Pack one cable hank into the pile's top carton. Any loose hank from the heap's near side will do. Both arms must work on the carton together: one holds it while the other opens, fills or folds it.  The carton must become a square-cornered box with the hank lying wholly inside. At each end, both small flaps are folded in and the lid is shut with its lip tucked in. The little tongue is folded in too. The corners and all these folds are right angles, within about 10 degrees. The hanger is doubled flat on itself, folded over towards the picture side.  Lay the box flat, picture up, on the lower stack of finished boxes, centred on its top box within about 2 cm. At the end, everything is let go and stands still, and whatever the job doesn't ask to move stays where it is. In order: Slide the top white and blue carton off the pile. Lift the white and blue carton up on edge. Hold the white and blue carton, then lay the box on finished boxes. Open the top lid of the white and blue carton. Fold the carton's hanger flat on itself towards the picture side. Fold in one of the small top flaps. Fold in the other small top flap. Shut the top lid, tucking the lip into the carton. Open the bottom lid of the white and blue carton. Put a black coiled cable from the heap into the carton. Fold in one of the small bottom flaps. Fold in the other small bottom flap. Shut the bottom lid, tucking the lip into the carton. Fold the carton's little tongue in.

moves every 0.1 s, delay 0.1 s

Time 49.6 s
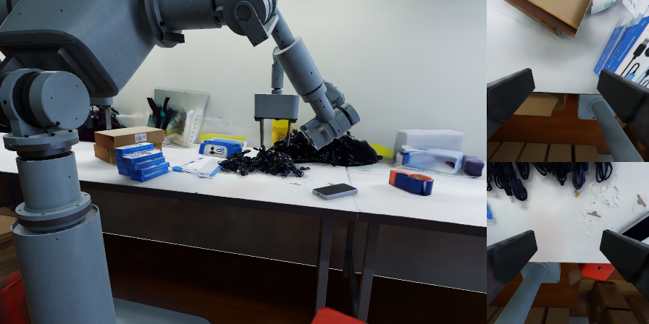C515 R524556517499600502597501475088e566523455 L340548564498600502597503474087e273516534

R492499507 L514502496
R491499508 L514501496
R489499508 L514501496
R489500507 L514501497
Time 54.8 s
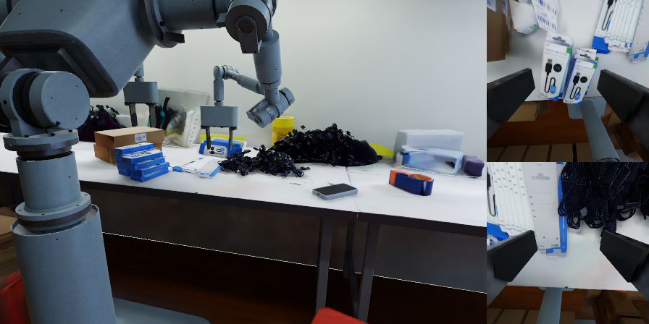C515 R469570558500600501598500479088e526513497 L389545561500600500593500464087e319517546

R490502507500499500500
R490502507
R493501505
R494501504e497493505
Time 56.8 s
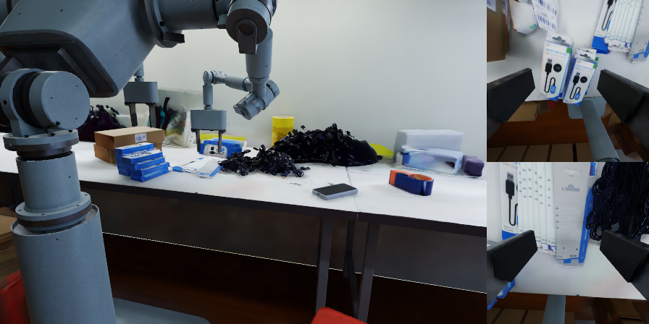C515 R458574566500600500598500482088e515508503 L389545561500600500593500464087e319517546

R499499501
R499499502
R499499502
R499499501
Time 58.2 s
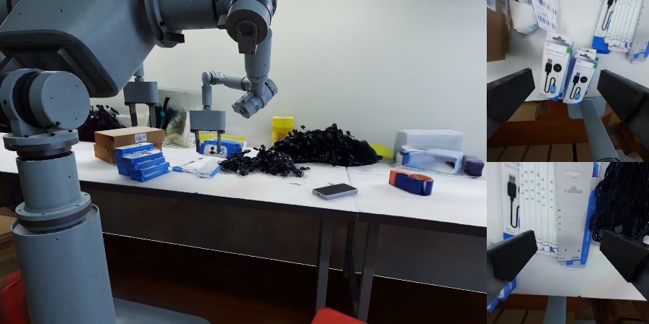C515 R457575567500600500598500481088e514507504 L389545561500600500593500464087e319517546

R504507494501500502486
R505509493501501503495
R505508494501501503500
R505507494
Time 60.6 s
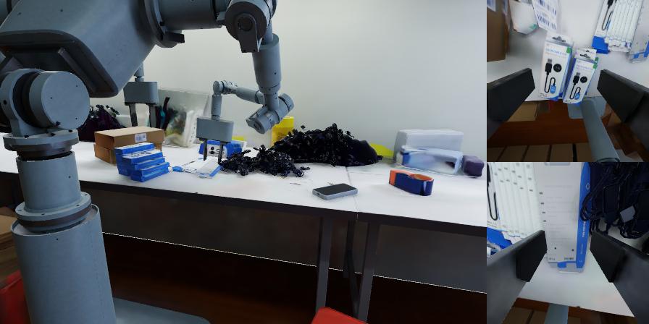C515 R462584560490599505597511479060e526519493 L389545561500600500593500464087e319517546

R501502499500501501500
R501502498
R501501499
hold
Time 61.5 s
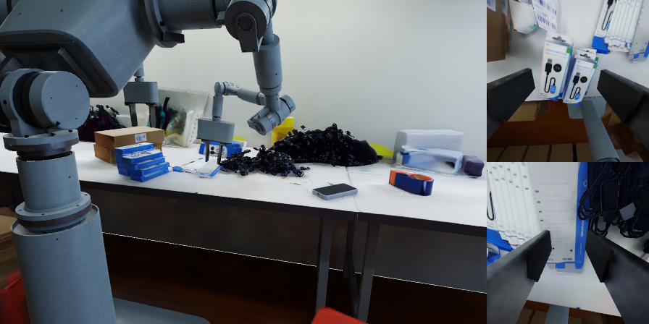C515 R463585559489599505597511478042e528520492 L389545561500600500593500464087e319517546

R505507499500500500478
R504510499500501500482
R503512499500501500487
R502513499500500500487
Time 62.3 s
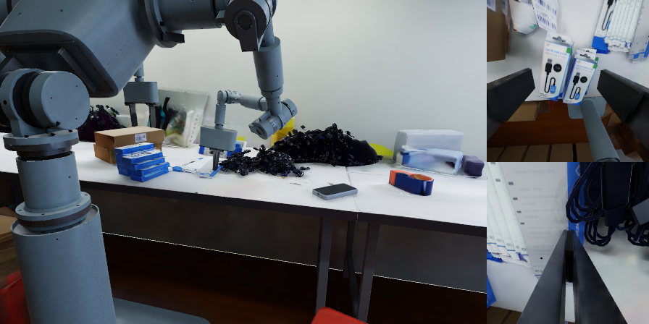C515 R465593559489599505596512477000e529523489 L389545561500600500593500464087e319517546

R498502488
R497502486
R498501491
R498501491
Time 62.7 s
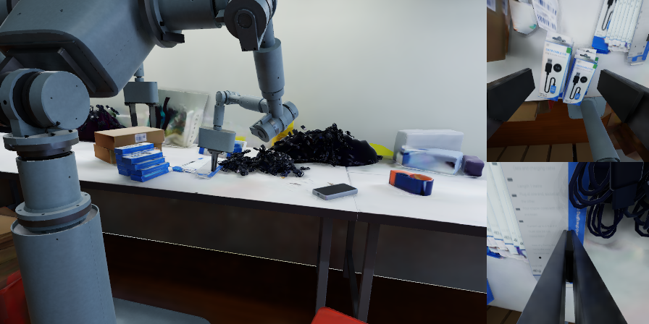C515 R463593556488599506596513477000e529525487 L389545561500600500593500464087e319517546

R498502487
R497502485
R498501491
R498501491
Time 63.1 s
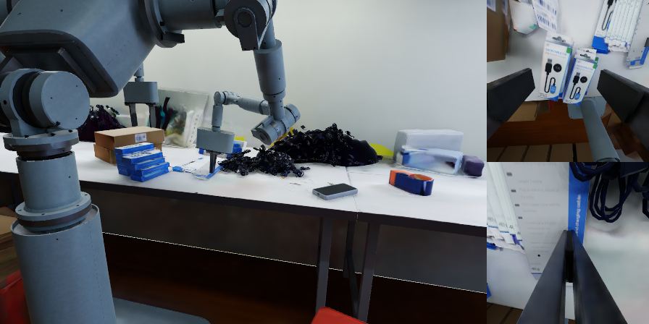C515 R462593552488599506596513477000e530526485 L389545561500600500593500464087e319517546

R498502487
R498502485
R499501491
R499497493499499500514
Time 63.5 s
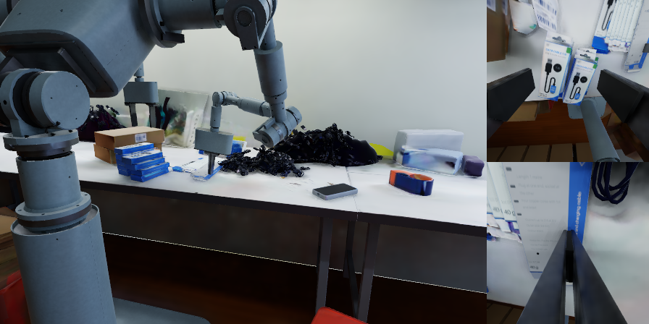C515 R461594547488599507596513477000e531528483 L389545561500600500593500464087e319517546

R498492492499500500514
R497489492500500500506e497504497
R497488492e497504497
R496489492
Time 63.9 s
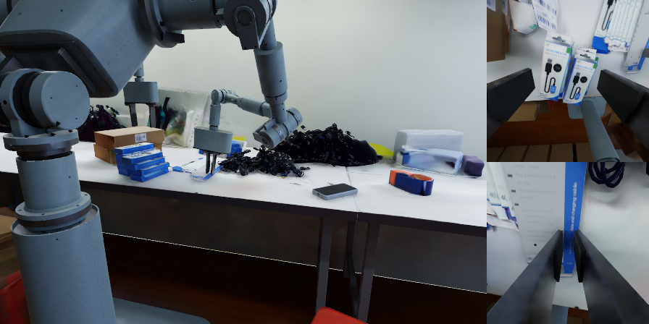C515 R461591543489599505597512477014e532529482 L389545561500600500593500464087e319517546

R498493496
R497497496500500500518
R496498495500500500518
R496498496500500500505
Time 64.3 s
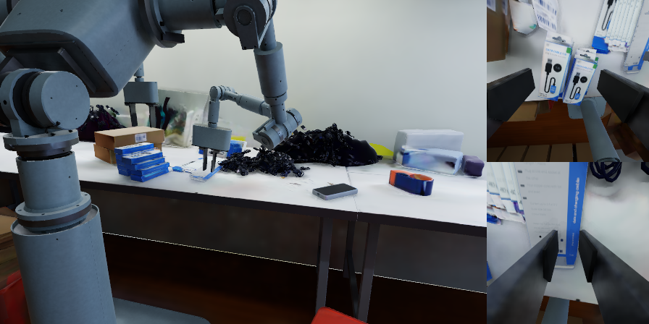C515 R459588541489599505597512477032e531529481 L389545561500600500593500464087e319517546

R496498496500500500519
R496497495500500500518
R497498496
R497498497
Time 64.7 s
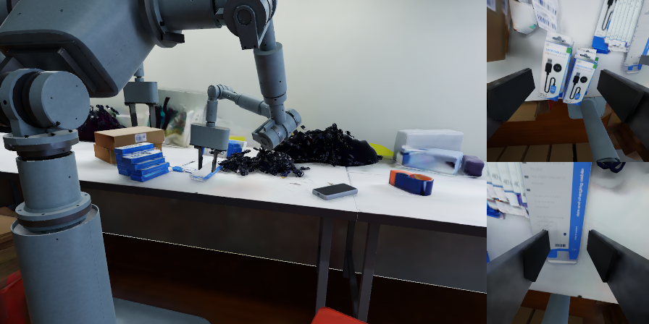C515 R458587539489599505597512477051e531530481 L389545561500600500593500464087e319517546

R497498497500500500518
R497499497500500500518
R498499498500500500505
R498499498
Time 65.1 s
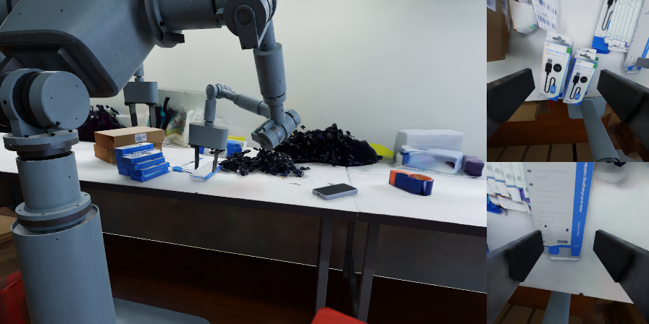C515 R457587538489599505597512477069e530530481 L389545561500600500593500464087e319517546

R498499498
R499499498
R499499499
R499499499500500500519
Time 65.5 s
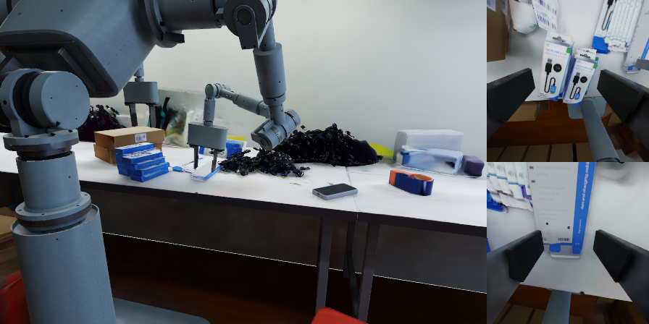C515 R456586537489599505597512477069e530530481 L389545561500600500593500464087e319517546

R498499498500500500518
R498499498
R499500498
R499500498
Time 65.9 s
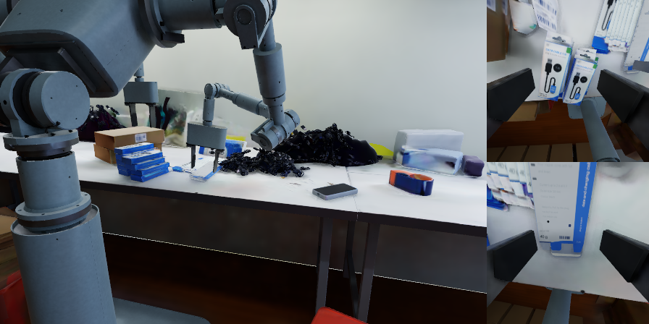C515 R455586536489599505597512477088e530530481 L389545561500600500593500464087e319517546

R498499498
R498499499
R499499499
R499499498e496504497
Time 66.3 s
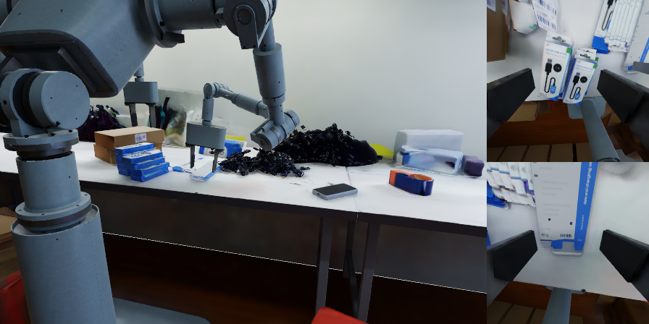C515 R455586536489599505597512477088e529531481 L389545561500600500593500464087e319517546

Re496504497
hold
hold
hold
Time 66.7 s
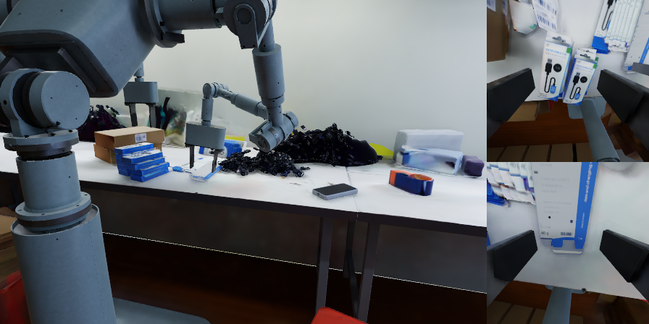C515 R454586535489599505597512477088e528532480 L389545561500600500593500464087e319517546

R501502496500501501479
R503505492500502502479
R504506489500502502472
R504506489500502502477
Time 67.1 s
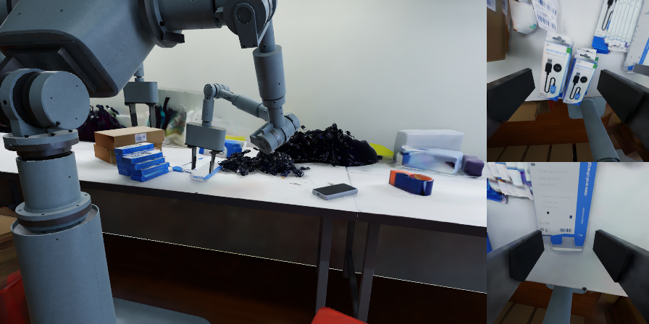C515 R454586533487599505596514476061e530533478 L389545561500600500593500464087e319517546

R503506490499502502471
R503506490499502502476
R503506491500502502475
R503507491500502502482
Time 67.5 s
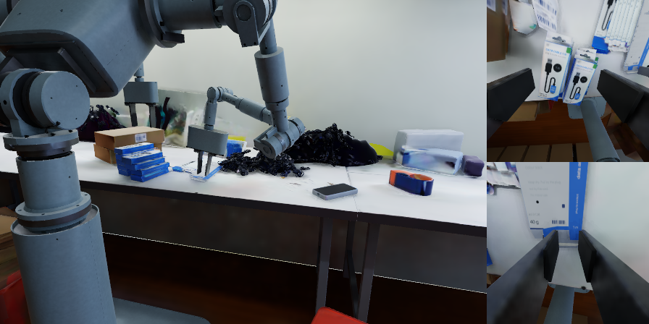C515 R456589529484599505595517473019e532535473 L389545561500600500593500464087e319517546

R501509495500501501488
R499512498500500500492
R498509499
R499505500
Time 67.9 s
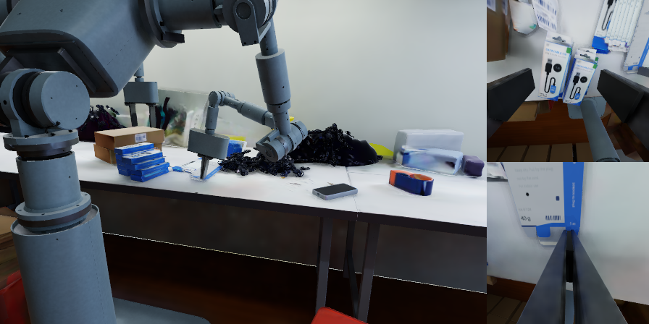C515 R456592527483598506594518472000e534537470 L389545561500600500593500464087e319517546

R500503500
R500504500
R498503494
R496501488
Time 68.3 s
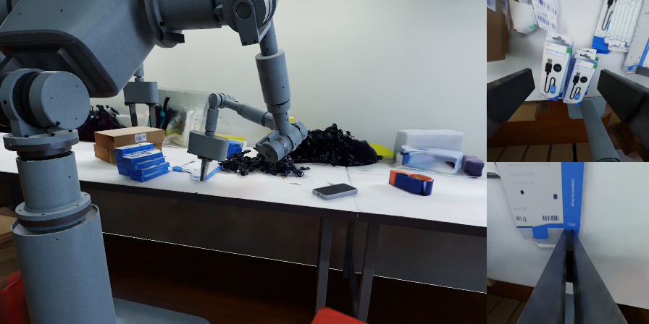C515 R456594527483598506594518472000e534538469 L389545561500600500593500464087e319517546

R496501488
R497500488
R497501487
R497501488
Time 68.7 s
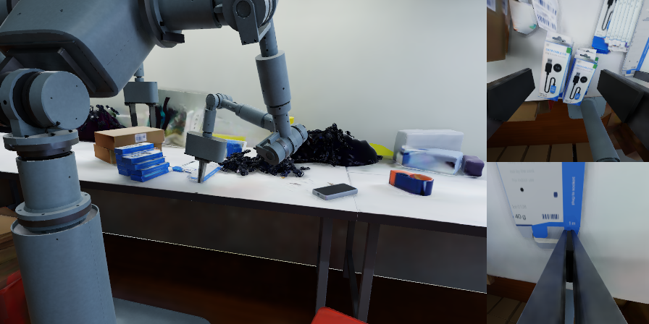C515 R454594522483598506594518472000e533539467 L389545561500600500593500464087e319517546

R497500488
R496501487
R496501488
R497495494500500500516
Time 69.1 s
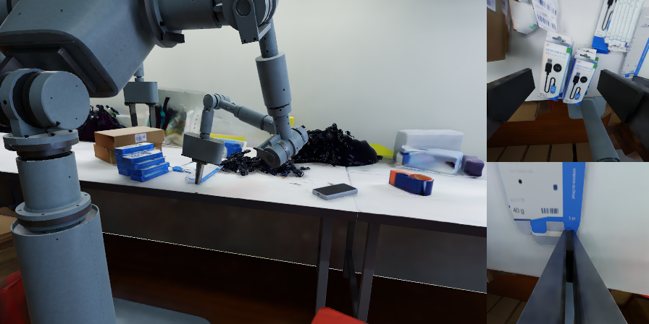C515 R452594517483598506594518472000e533540465 L389545561500600500593500464087e319517546

R498488501500500500516
R498486503500500500506
R497486503
R498490502
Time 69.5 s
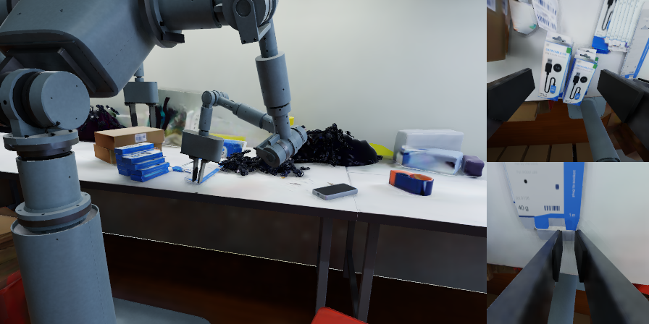C515 R451590516483598505594517472016e532540466 L389545561500600500593500464087e319517546

R498494505500501500518
R498496508500501499518
R498497507500500499505
R498498506500500499518
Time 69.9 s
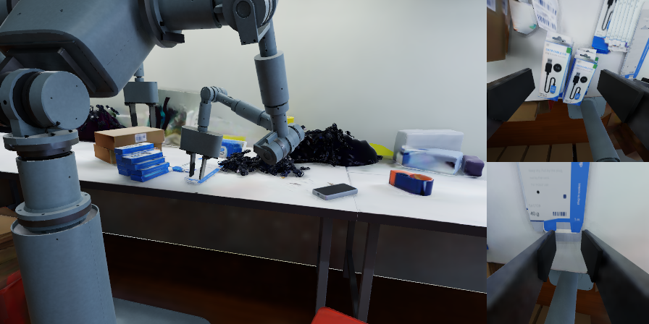C515 R451588518484599505594517471034e531539469 L389545561500600500593500464087e319517546

R499498506500500499518
R499497507
R499498506500500499500
R499498505500500498518
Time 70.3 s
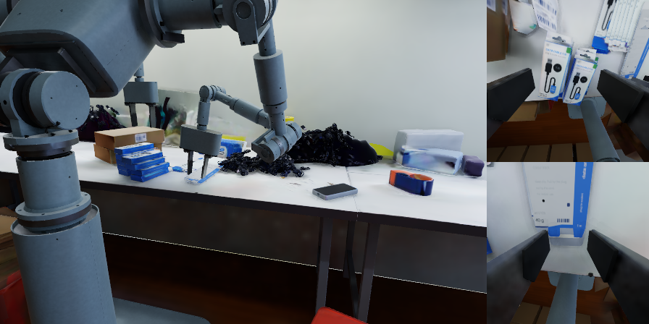C515 R450587521485599505594516471052e530538471 L389545561500600500593500464087e319517546

R498498504500500499518
R499499504
R500499504
R499499503
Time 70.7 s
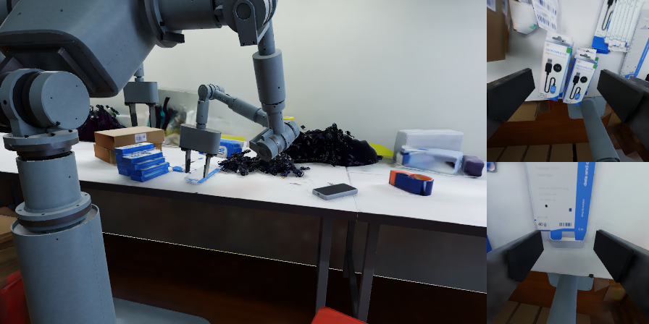C515 R450587522487599505595514471070e528537473 L389545561500600500593500464087e319517546

R499499503500500499500
R499499503
R499499502500500500518
R500499502500500500518
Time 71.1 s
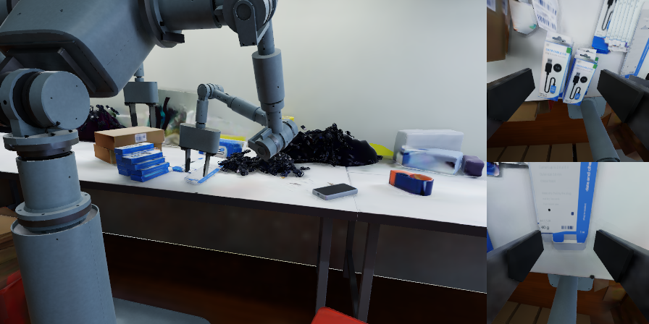C515 R450586524487599505595514471077e527537474 L389545561500600500593500464087e319517546

R500499502
R499499502
R499499502
R499499502500500499500
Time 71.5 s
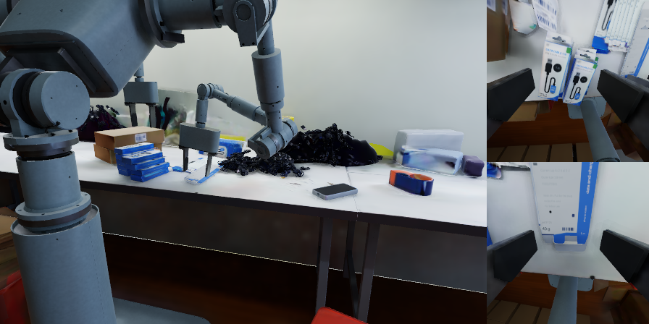C515 R450586524487599505595514471088e527536475 L389545561500600500593500464087e319517546

R500499502
R499499503
R499499503
R500499502
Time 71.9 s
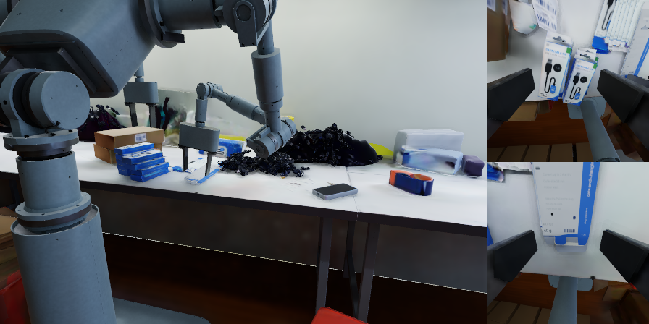C515 R449585525488599505595513471088e526536476 L389545561500600500593500464087e319517546

R500500502
hold
hold
hold
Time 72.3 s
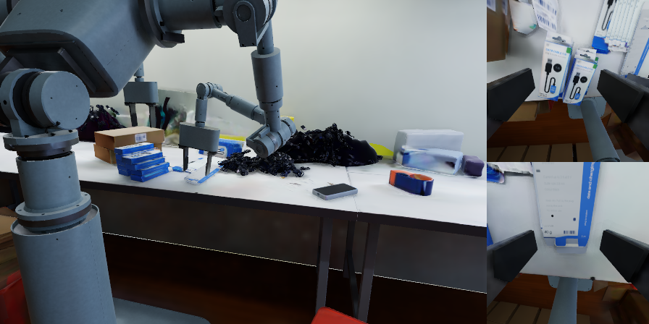C515 R450586526488599505595512471088e526536476 L389545561500600500593500464087e319517546

hold
R500502494499500500478
R501504488498500501478
R501503490498501501492
R501504491498501501476
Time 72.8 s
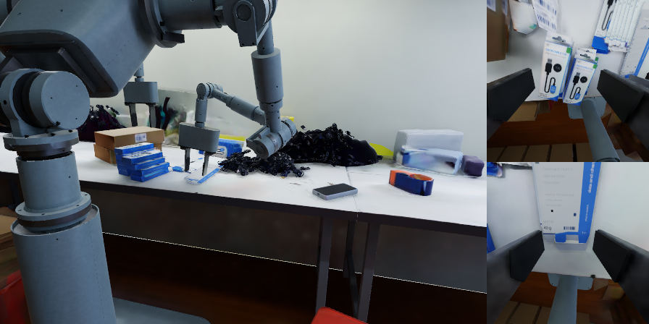C515 R449586524487599504595513471067e526536475 L389545561500600500593500464087e319517546

R500505488498500502477
R501504490499500501493
R501504490499501501476
R501505488498501502477
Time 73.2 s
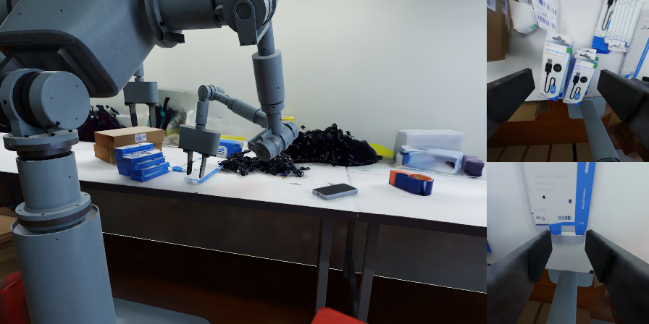C515 R449587519486599501594514470038e528538472 L389545561500600500593500464087e319517546

R501504491498500501492
R501505491499500501483
R501507489499501501484
R501511493499501501489
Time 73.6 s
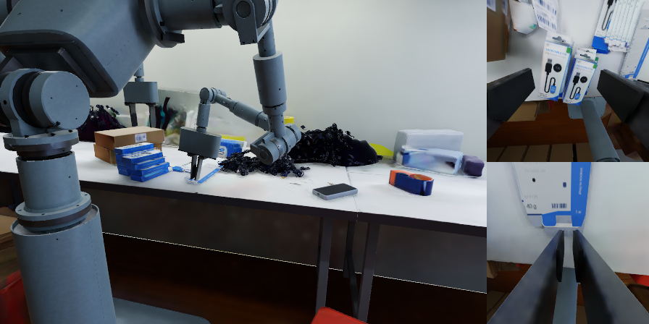C515 R450590515484599499594515469008e529540469 L389545561500600500593500464087e319517546

R500514498499500500494
R501511499
R500506499
R500505500
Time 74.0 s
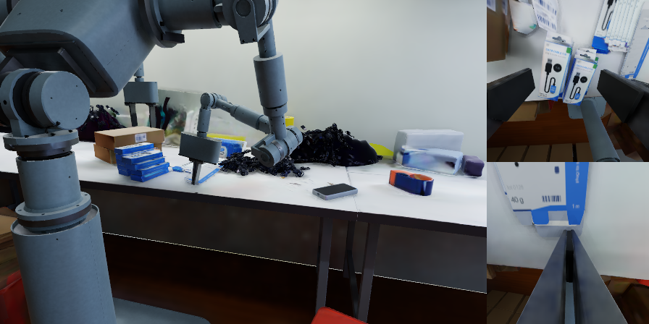C515 R450594514483599498594516468000e530541466 L389545561500600500593500464087e319517546

R500505500
R498503494
R496502488
R497501490
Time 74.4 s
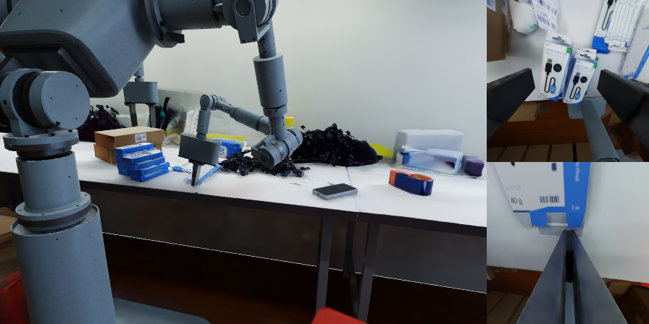C515 R449595513483599500594516469000e530542465 L389545561500600500593500464087e319517546

R497501490
R497501487
R498501489
R497501490
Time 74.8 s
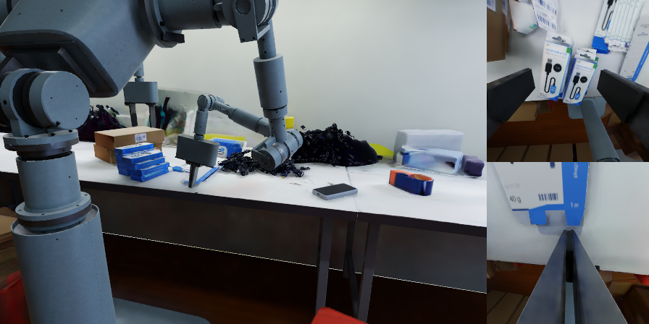C515 R447595509483598500594516469000e529543463 L389545561500600500593500464087e319517546

R496502487
R498501491
R498495497500500500514
R497490502500500500514
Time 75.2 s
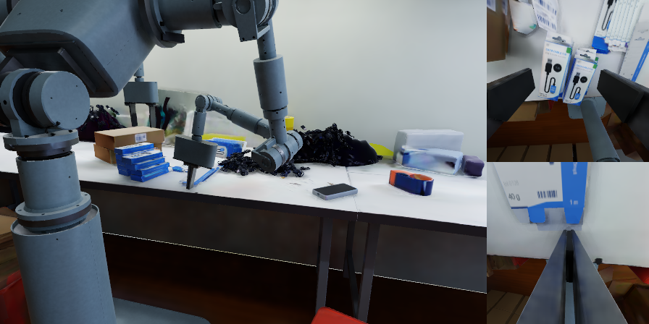C515 R446594505483598499594516469007e529544462 L389545561500600500593500464087e319517546

R497488504500500500506
R497487505
R497487504
R498490508501500500519
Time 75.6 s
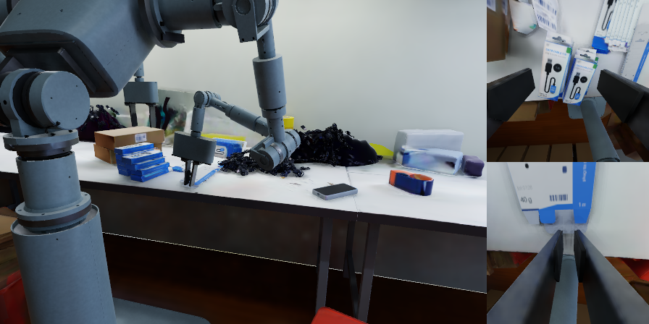C515 R446591506484599498594515469014e528543465 L389545561500600500593500464087e319517546

R499495511502500499519
R500497510
R500497509501500499518
R500497509501500499518
